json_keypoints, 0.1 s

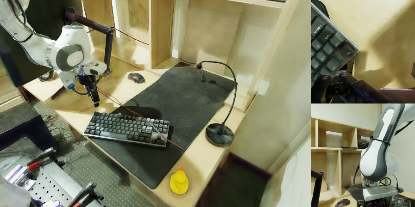R 468 155 64, -1 0 -100, 37 93 -1, 88. Camera 96 -467 630, 62 43 -66, 58 -82 1
{"arm": {"points": [469.4, 154.8, 183.7, 447.7, 104.5, 64.0, 487.8, 204.8, 63.3]}}

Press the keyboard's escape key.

{"arm": {"points": [451.7, 149.0, 185.6, 433.9, 98.1, 65.6, 470.4, 199.8, 65.7]}}
